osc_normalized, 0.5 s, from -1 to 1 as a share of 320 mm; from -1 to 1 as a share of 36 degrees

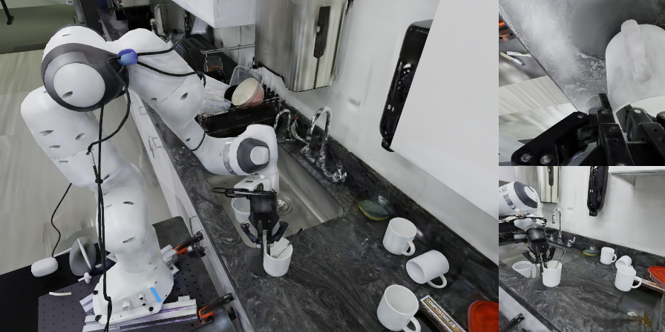R 312 -137 229, -22 -53 -82, 93 -37 -1, 8. Camera 17 -608 949, 36 71 -61, 89 -45 1

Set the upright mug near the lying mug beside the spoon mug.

[0.003, -0.001, 0.002, -0.001, -0.006, 0.004, 0.15]
